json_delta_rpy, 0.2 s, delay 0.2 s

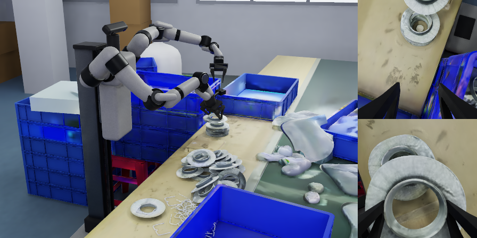R 424 240 108, 16 44 -88, 92 -38 -3, 70. L 379 457 238, 13 -45 -88, -96 -28 0, 44. Camera 921 -1651 801, -32 88 -34, 94 35 0

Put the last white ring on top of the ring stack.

{"right": {"position": {"x": -1.5, "y": 18.0, "z": -17.0}, "rotation": {"roll": 0.0, "pitch": 0.1, "yaw": 0.0}, "grip": 0.64}, "left": {"grip": 0.50}}
